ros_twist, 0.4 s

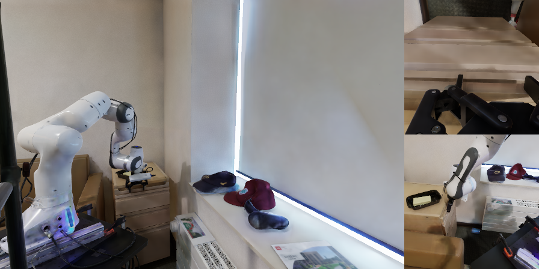R 616 217 -58, 15 18 -97, -80 60 -1, 86. Camera -377 -814 531, 88 45 -13, 46 -89 1

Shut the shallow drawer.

twist: {linear: {x: -0.098, y: -0.064, z: 0.014}, angular: {x: 0.01, y: -0.03, z: -0.07}}
gripper: {position: 0.086}
